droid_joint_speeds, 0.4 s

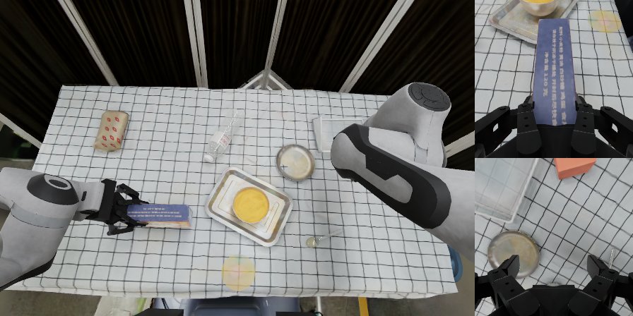R joints 8 3 -14 -136 2 139 10, 502 -302 168, 1 0 -100, -88 -47 -1, 85. L joints -5 4 25 -152 -50 126 105, 357 263 92, -1 -64 -77, -100 -2 3, 40. Camera 226 23 843, 39 -3 -92, 3 -100 4

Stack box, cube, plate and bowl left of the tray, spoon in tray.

[-0.16, 0.16, -0.04, 0.12, 0.08, 0.04, -0.43, 0.00, 0.00, 0.06, -0.01, 0.01, -0.05, 0.01, 0.05, 0.99]
